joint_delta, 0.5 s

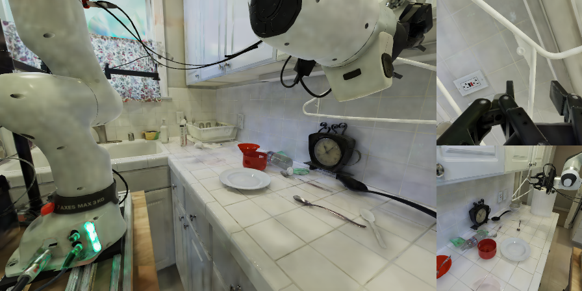R joints -29 -4 -8 -128 122 134 -16, 601 -313 398, 100 2 -9, 9 -44 89, 41. Camera 114 -493 319, 42 88 -23, 90 -43 1

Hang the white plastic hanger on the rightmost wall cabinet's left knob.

R485391464396441477520542
